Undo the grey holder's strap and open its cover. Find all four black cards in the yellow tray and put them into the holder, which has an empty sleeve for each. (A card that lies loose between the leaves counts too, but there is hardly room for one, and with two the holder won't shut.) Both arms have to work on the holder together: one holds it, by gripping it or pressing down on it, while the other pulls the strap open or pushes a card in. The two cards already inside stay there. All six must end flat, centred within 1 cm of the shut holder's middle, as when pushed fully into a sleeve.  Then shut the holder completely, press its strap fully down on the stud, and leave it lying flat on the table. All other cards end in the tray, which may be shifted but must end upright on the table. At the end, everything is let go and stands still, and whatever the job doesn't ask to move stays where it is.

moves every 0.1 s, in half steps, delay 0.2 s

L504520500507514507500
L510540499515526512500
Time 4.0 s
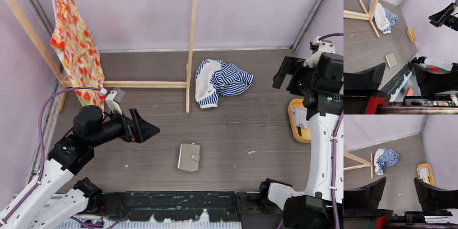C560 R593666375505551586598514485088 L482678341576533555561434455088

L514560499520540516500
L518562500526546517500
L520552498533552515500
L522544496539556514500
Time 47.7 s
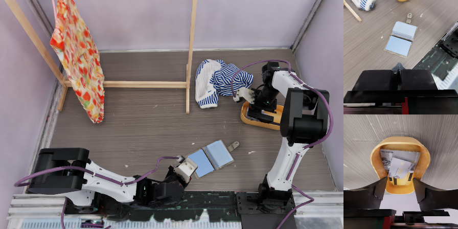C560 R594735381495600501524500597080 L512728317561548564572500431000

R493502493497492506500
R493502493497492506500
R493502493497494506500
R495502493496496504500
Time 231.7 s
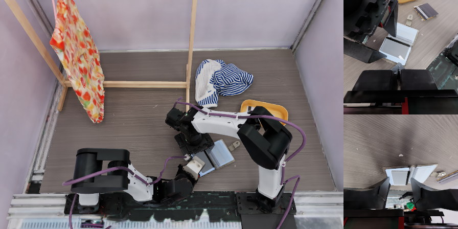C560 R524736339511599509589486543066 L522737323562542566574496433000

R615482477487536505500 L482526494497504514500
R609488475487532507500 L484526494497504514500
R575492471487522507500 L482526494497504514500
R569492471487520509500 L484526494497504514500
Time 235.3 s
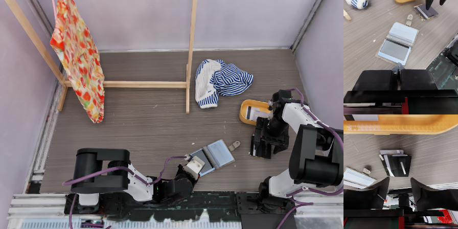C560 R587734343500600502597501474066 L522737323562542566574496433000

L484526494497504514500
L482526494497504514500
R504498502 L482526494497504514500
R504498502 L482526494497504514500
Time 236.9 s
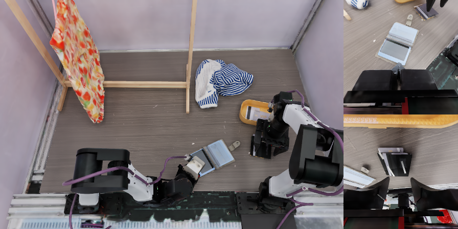C560 R588735341499600501597502475066 L522738323562542566574496433000

R500528498 L482526494497504514500
R500524498 L482526494497504514500
R500520498 L482526494497504514500
R498518498 L482526494497504514500
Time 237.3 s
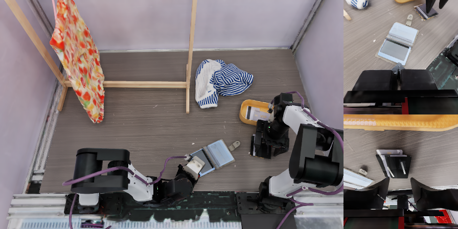C560 R588736342499600502597502475066 L522738323562542566574496433000

R498518496 L482526494497504514500
R498516496 L482526494497504514500
R498508498 L482526494497504514500
L482526494497504514500
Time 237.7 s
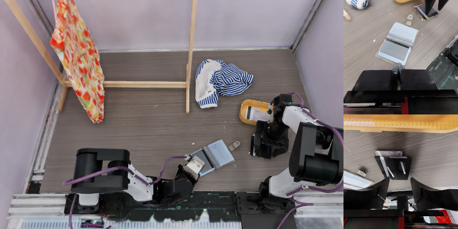C560 R588738341499600501597502476066 L522738323562542566574496433000

L484526494497504514500
L482526494497504514500
L484526494497504514500
L484526494497504514500
L482526494497504514500
L482526494497504514500
R500498500502500500485 L482526494497504514500
R500498500502500500485 L482526494497504514500
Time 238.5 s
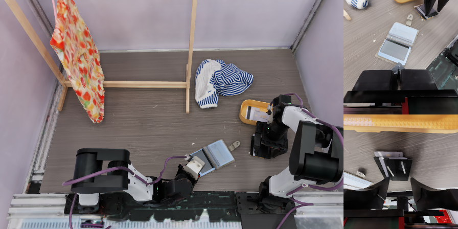C560 R588739341498600501597502476066 L522738323562542566574496433000

R502498500502500500488 L484526494497504514500
L482526494497504514500
L484526494497504514500
L482526494497504514500
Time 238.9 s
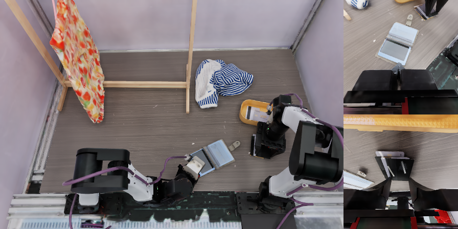C560 R587739341497600501597504476053 L522738323562542566574496433000

R502494504504500496507 L484526494497504514500
R503488508506500497500 L482526494497504514500
R503482510506500497500 L484526494497504514500
R503476510506500497500 L484526494497504514500
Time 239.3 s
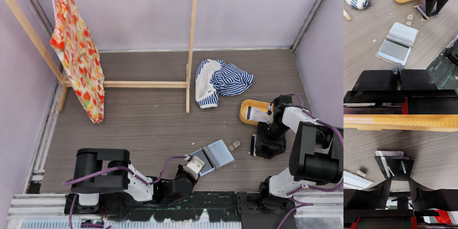C560 R587738341497600503597504476053 L522738323562542566574496433000

R502466504498500498500 L482526494497504514500
R500456498492500497500 L482526494497504514500
R502460500490500497500 L482526494497504514500
R502468504494500497500 L482526494497504514500
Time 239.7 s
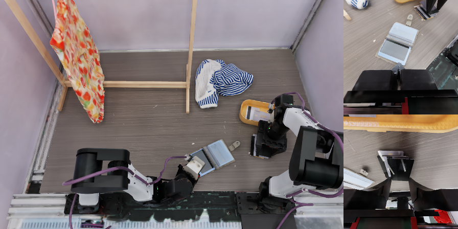C560 R588736342497600504597504476053 L522738323562542566574496433000

R502478504 L482526494497504514500
R502484504 L482526494497504514500
R501484506 L482526494497504514500
R501484510 L482526494497504514500
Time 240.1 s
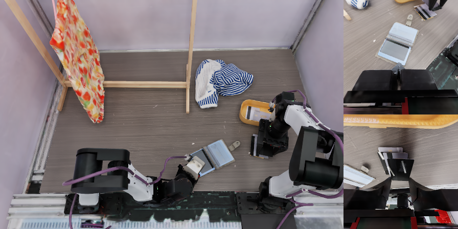C560 R588734341498600502597503476053 L522738323562542566574496433000

R501486510 L482526494497504514500
R501492506 L484526494497504514500
L482526494497504514500
L484526494497504514500
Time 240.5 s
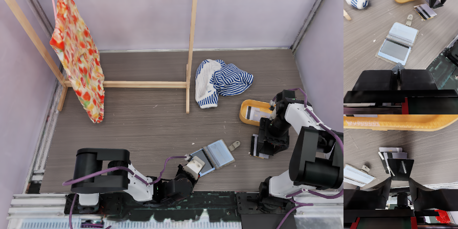C560 R588732342498600502597502476053 L522738323562542566574496433000

L482526494497504514500
L484526494497504514500
L482526494497504514500
L482526494497504514500
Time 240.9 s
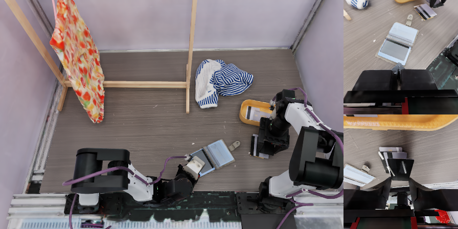C560 R588732342499600502597502476053 L522738323562542566574496433000

L482526494497504514500
R486468499500496500500 L484526494497504514500
R472436497498492502500 L484526494497504514500
R444438494498486504500 L482526494497504514500
R425458490497482506500 L482526494497504514500
R410488477491480507500 L482526494497504514500
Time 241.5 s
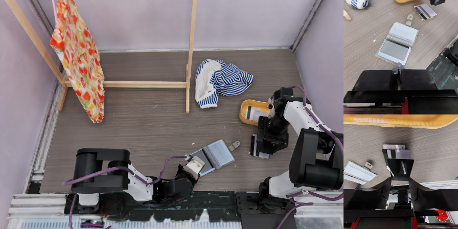C560 R586727343499600502598502479053 L522738323562542566574496433000

R426500472489486507500 L482526494497504514500
R428504479491488507500 L482526494497504514500
R424504480491488509500 L482526494497504514500
R409504481491484509500 L482526494497504514500
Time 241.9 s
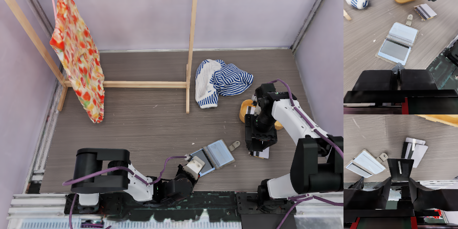C560 R574723342498600502600502491053 L522738323562542566574496433000

R423504484491486509500 L482526494497504514500
R425504488491488509500 L484526494497504514500
R422504492493488509500 L482526494497504514500
R408504491493484509500 L484526494497504514500
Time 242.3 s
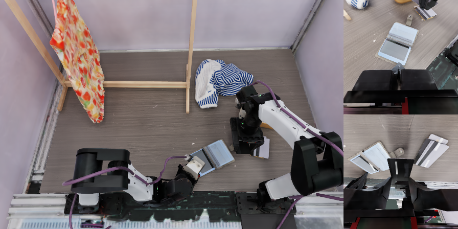C560 R562724340495600499600505502053 L522738323562542566574496433000

R421504490493486509500 L484526494497504514500
R423508488493490509500 L482526494497504514500
R423510486493492507500 L482526494497504514500
R411514483495490508500 L484526494497504514500
